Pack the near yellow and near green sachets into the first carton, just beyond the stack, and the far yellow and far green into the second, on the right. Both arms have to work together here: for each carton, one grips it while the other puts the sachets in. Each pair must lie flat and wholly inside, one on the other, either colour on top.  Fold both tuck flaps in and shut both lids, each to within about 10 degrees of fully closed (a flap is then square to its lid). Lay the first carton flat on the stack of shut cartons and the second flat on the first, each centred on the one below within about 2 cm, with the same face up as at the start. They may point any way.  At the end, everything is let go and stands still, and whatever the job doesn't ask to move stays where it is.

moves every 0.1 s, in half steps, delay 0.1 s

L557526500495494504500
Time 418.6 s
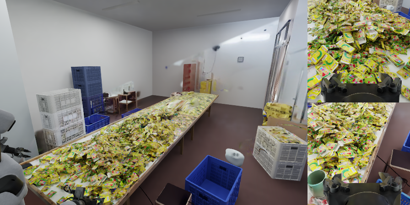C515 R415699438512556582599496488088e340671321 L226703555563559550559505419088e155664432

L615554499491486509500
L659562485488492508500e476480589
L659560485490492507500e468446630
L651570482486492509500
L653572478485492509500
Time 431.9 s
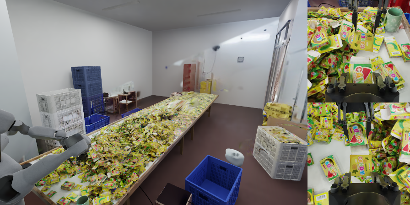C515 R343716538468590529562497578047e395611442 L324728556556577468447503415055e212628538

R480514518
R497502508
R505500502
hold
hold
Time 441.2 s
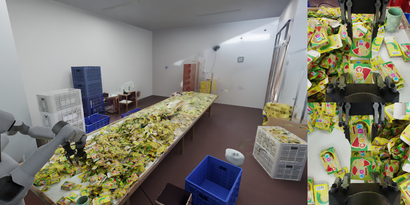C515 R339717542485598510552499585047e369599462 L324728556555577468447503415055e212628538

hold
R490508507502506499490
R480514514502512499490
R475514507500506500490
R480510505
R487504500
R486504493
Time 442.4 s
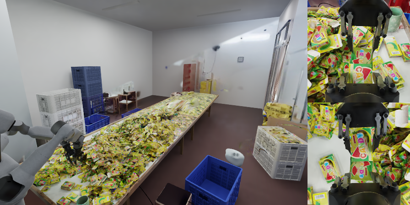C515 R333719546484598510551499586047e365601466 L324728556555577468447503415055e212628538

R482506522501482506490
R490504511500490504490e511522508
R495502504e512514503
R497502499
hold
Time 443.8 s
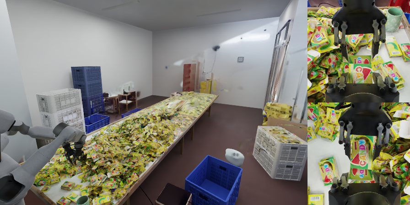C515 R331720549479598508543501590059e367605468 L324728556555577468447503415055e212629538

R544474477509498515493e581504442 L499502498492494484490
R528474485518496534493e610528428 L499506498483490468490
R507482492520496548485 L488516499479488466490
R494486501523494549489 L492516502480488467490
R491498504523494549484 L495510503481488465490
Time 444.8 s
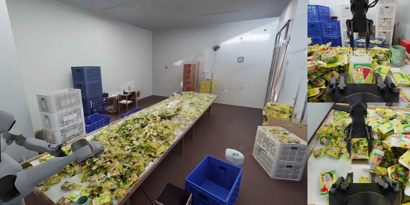C515 R339720546434570528537498593036e397624449 L326730554589529464462503407055e202650537

L498498505
L497498504
hold
hold
hold
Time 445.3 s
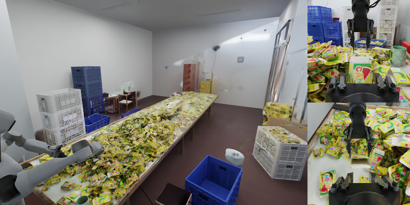C515 R338720546434569528537498593036e397626449 L325731554590528465463502407055e201651536

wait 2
R487514506502500504500
R475528512503500507500
R471516509499500503500
R477492507497500495500
R480478509493500481500
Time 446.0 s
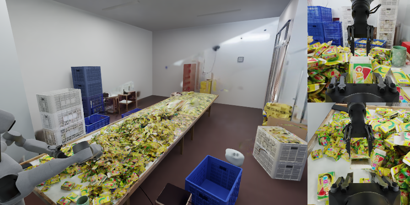C515 R335724548433568528538499593036e396628452 L325730554590528465463502407055e201651536

R477482508487498468500
R469484510486496465500
R470488512486498467500
R472490511493498481500e466482527
R476488511499498494500e492504511
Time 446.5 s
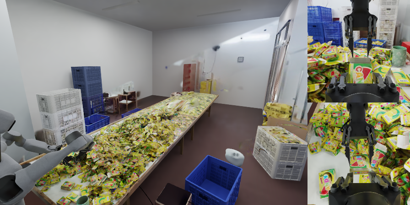C515 R328720551453586520537499593036e385617460 L325730554590528465463502407055e201651536

R482494509
R483498506
R482494504
R482490504
R481498507e503514505
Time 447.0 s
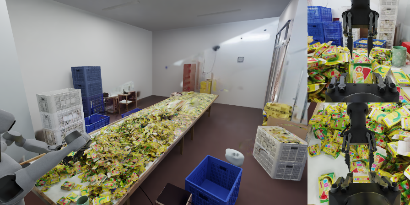C515 R324719552454587519537499593036e383618462 L325730554590528465463502407055e201651536

R480506509e503522507
R490512502
R504512498
R511506495
R514502493
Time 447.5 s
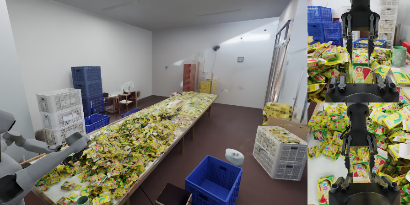C515 R322720553454587519537499593036e384620463 L325730554590528465463502407055e201651536

R516498492
R520498491
R520500491e516506486
R514500491e515510489
R504502494
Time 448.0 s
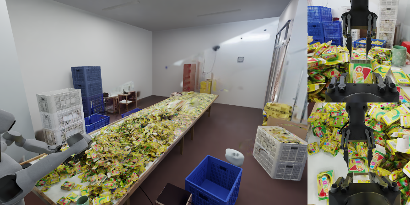C515 R327720552455587520537498593036e386621461 L325731554590528465463502407055e201651536

R502504495
R500504496
hold
hold
hold
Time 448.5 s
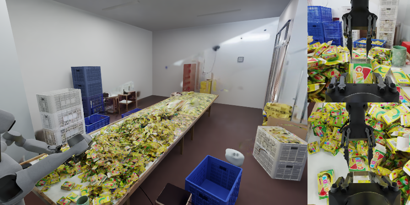C515 R328720552454587520537498593036e387621460 L325731554590528465463502407055e201651536

hold
R500486496
R504472494
R519476493
R531488490
R533512486
R530528488
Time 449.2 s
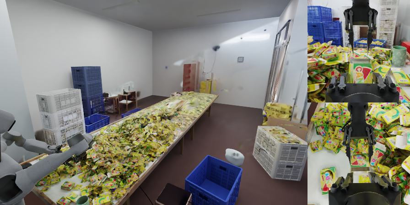C515 R332718549454587519537499593036e389620457 L325731554590528465463502407055e201651536

R505528496
R485522505
R472506511
R470496512
R479494512e495510509
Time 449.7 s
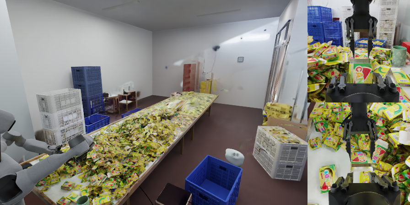C515 R331722549454587519536499593036e389622458 L325731554590528465463502407055e201651536

R485498509e499512507
R490502507
R495502504
R506490499
R518478496
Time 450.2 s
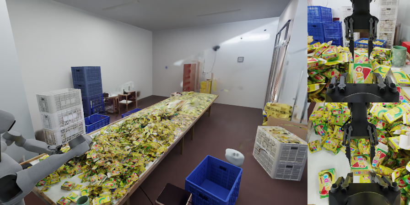C515 R328722550454587519536499593036e389624459 L325731554590528465463502407055e201651536

R516480497
R507490501
hold
hold
hold
R539498484503506505515
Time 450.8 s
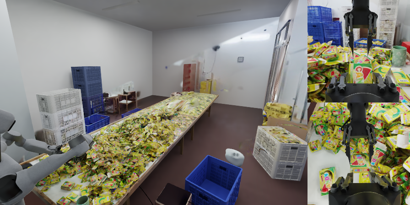C515 R330719550454587519537499593036e391623456 L325731554590528465463502407055e201651536

R579498465506510513515
R589518449505510511523 L501512469505496520490
R566536438504502509516 L501526437512490541490
R518562430500490504510 L504518410514492544490
R492580431497484499500 L504518405514492544490
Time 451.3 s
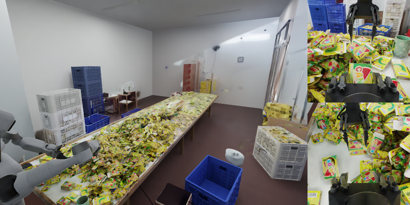C515 R346724539448582524540498592062e400626443 L325735549584547473469501405055e197645534

R467584434496480497500 L503520408512492545490
R469584435496480497500 L502520406512492545490
R478584453498486496500e506542508 L503526408514494544490
R484584470499492498500e503550512 L503532408513496542490
R489550485 L504542438507500525490
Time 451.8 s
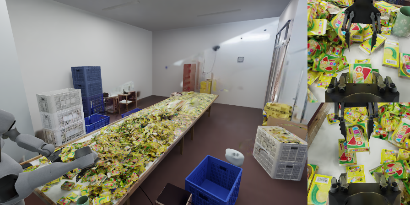C515 R342745525448584515525498597063e403633443 L323744530558581490480502402055e200635534

R496516497 L505550464502504510490
R501498506 L498538490e530500512
R500498504 L497516495e518492505
R500498504 L497504504
R500498504 L497504504
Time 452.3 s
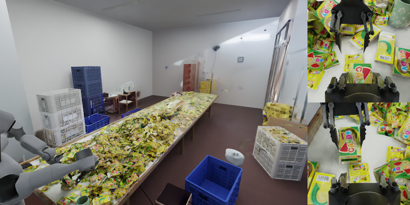C515 R341749523447584514524499597063e403637443 L323750523552585491479503402055e210633538

R500500504
hold
hold
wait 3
R493518499500502500500
R488536497500506500500
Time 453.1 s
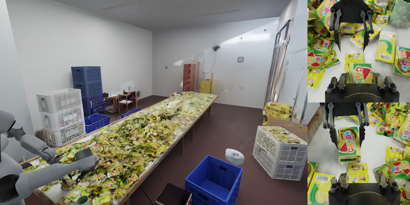C515 R341749524448584515525498597063e403637444 L323751523551585491479503402055e210633538

R483546492498506501500
R482548491496506502500
R488538493
R497528495
R504518498
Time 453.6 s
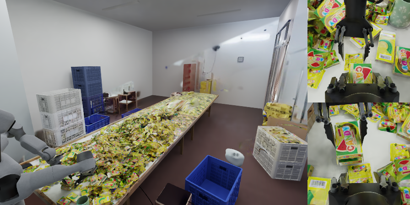C515 R337759523448583517529499596063e402642446 L323751523551585491479503402055e210633538

R503514496
R501508497499500498460
R499502498499498498460
R501500497500498500460
R501500497500500500460
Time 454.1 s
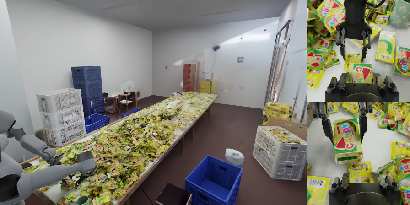C515 R337760524448584517529498596052e402643447 L323751523551585491479503402055e210633538

R502500481500486500460
R503498465499472498460
R507498463499468498490
R504498467500468500490
R506504480499482498514
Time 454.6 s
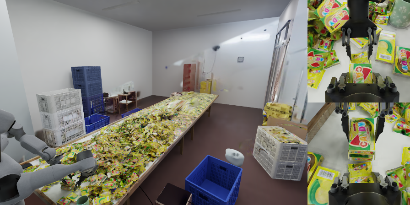C515 R337760517445584507509498600051e401642447 L323751523551585491479503402055e210633538

R505504496499496498514
R501488497498516501511
R502474495498532501500
R501478488500550500500
R495486485500562500500
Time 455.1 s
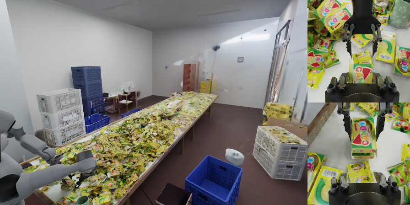C515 R339758517447584514522498597063e403641443 L323751523551585491479503402055e210633538

R491494476498566501500e534528413
R485494478499566503500e528538423
R483498477498566505500
R484498476499566503500
R487498477499566503500
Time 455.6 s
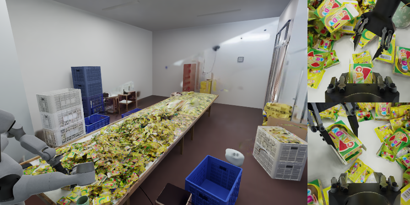C515 R338756515467584543577497564063e410647426 L323751523551585491479503402055e210633538

R484498475497564504500e498524510
R487498477499566503500e491516537
R488498479500564500500
R485502483498534501500
R484502490497506504500e496502515
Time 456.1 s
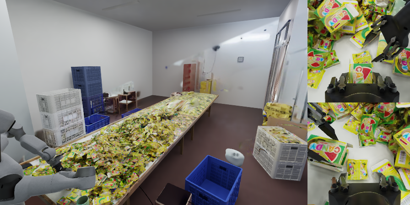C515 R337755512496584555600498510063e409655428 L323751523551585491479503402055e210633538

Re500492504
hold
hold
hold
R498510501
R499520503500502500500
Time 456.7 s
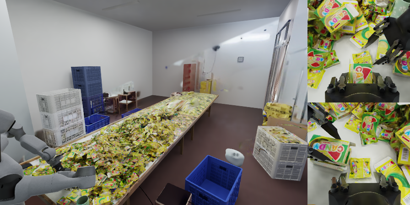C515 R336756511496584554600499508063e409655430 L323751523551585491479503402055e210633538

R500524500e490490531
R501524497e491480533 Le513482500
R504514503 Le516478501
R503512501
R500506500500500500460
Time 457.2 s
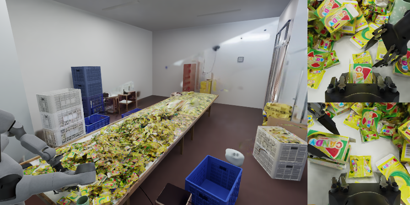C515 R335760512497584554600499507063e407654435 L323751523551585491479503402055e211631538

R499502498500500500460e493478519
R501500497499500498460e492474521
R503500496499500498460 Le515480499
R506498504500500500460 L502508499e519484502
R510496513500500500460 L498516501
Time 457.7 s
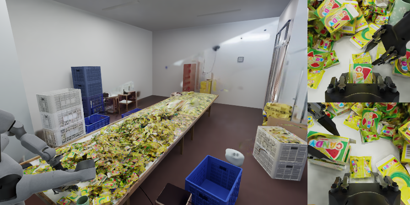C515 R335760512497584555600499507047e406650437 L323751523552585491479503402055e213630538

R517474508e502468495 L497516499
R519454498e508458479 L499514498
R515444495 L501510497
R511446490 L499508498
R519430511500484500490 L499506498500500500517
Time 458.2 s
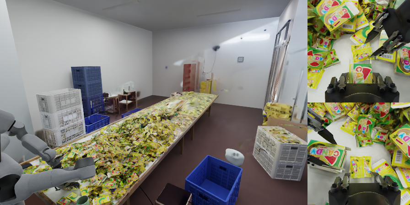C515 R339752512498584554600498507047e408643433 L323753524552585492479503402055e214630539

R524418528500470500490 L499504498500500500517
R544426552504458498490 L497472499500500500514
R551448558502448499490 L497440499
R565460558502450499490 L531438468502504504500e531452494
R566460560502450499490 L561456433503510507500e588450507
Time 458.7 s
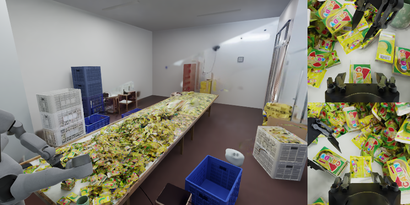C515 R345736520476584549589500545047e409630423 L323747523550586492480503402070e215627538

R565462558501450497490e478446537 L573482410504524514500
R565460562503450496490e470452558 L571500411507530519500
R567460563503448496490 L573514419507528519500e670460486
R567460563502448499490 L572522422506524517500e669464469
R548478541501472497490 L559540441505514511500
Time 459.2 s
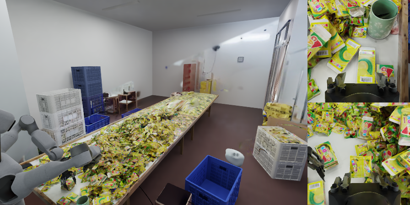C515 R359726533454583531555500583047e404622432 L340746502535593487460502408070e246618538

R528496522 L549552450502506504500
L523538469
L507512488e521500492
Le508490494
hold
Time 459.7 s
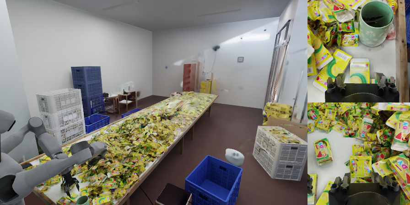C515 R363724537453584528549498587047e402622438 L348753494532594487456502410070e264620535

hold
hold
hold
hold
hold
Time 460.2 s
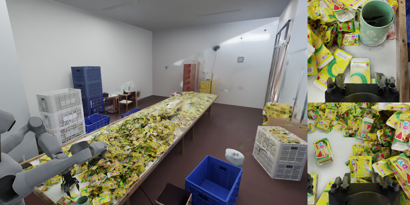C515 R363724537453584528549498587047e402622438 L348753494531594487456502410070e265620535

hold
L503522496
L505544496
L500546496
L497536499
L500528500
L498528501
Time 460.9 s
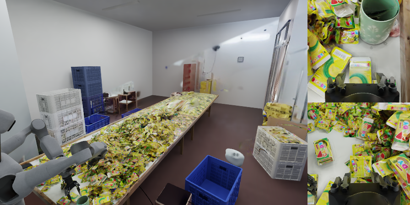C515 R363724537453584528549498587047e402622438 L349760494532594487456502410070e268624535

L500522500
L498518501
L500508500502500499460
L499502498502500499460e494512505
L498498496500500500460e492510506
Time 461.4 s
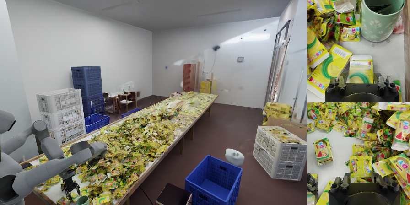C515 R363724537453584528549498587047e402622438 L349764495532594488456503410057e269627535

L497498495498500501460
L499476498500500500460
L499454498500500500460
L502440499
L502440499
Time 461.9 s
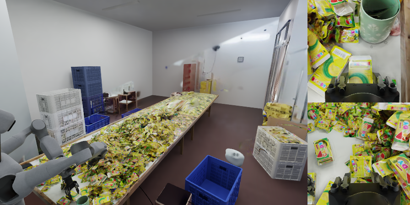C515 R363724537453584528549498587047e402622438 L348757494531594488456503410055e265623535

L491430524498504496490
L479422550497508495490
L468438586499508494490e423438492
L457460602497510495490e428452492
L450472619497510495490
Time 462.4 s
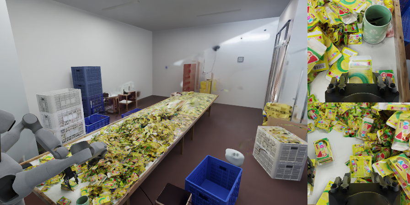C515 R363724537453584528549498587047e402622438 L344743504533593482450501414055e253612535

L453472620497508493490
L454472614497508493490
L455470616497510495490
L456470618499510494490
L457470620498508492490
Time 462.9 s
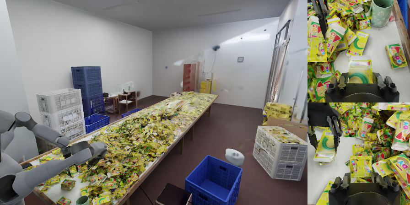C515 R363724537453584528549498587047e401621438 L332736531535590474439501420055e237610535

R461490507495516494490 L453472617497508493490e454528511
R421478515491534485490 L454472619497508493490e464534513
R389464517490532483490 L456472614497510493490
R391466514490532483490 L457472615498510492490
R407476519493526486490 L475486574
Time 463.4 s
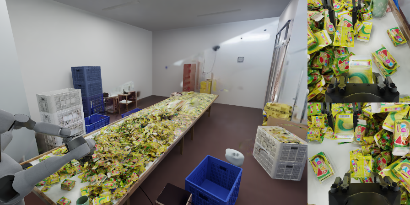C515 R349721541469590531569498572047e396615443 L320727558537586466431502428055e229615537

R414480525495518489490e426442564 L491500533
R437490534497510495490e421444562 L500502500
R459494544
R485488529
R493476512e463462506
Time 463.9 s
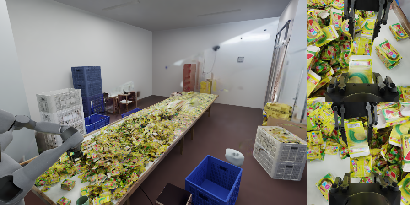C515 R330718548478593531577497564047e383607456 L318726565539586466431503428055e229617538

R499466507e460448499
R504464509
R505500506
R503534501e479496517
R501532497e478494515
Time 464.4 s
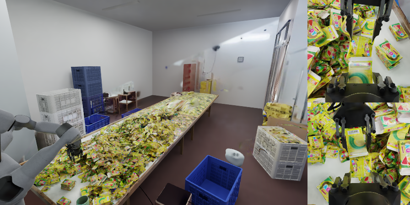C515 R329714550478592532577496564047e377601456 L318726565539586466430503428055e229617538

R504510498
R502494504
R501496502
R501496502
R501496502
hold
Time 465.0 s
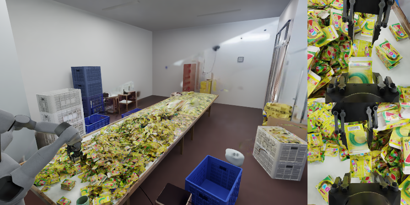C515 R329717549478593531577496564047e374600458 L318726565539586466430503428055e229617538

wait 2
R494504507
R491508513500496500490
R486510513
R487508510e479498517
R486504502e478492510
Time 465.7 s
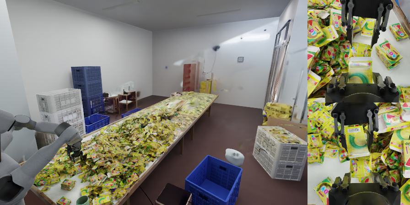C515 R328718551478592531576496565047e373601460 L318726565539586466430503428055e229617538

R489502496
R492502502
R490506507498496501490
R485508520496488502490
R481512531496484502490
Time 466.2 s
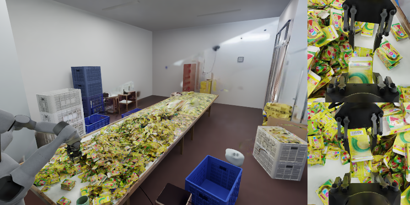C515 R325719552477593530574497567047e370601463 L318726565539586466430503428055e229617538

R480512534497482504490
R480512532497482504490
R490508520498490501490
R497504508
Re508506498
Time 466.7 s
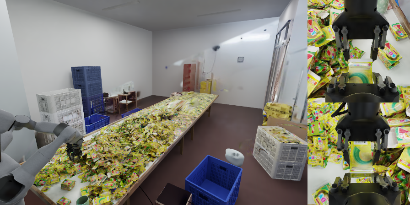C515 R321721559472593525565499576047e366606469 L318727564539586466430503428055e229617538

Re508506498
hold
hold
hold
R502502499500502500515
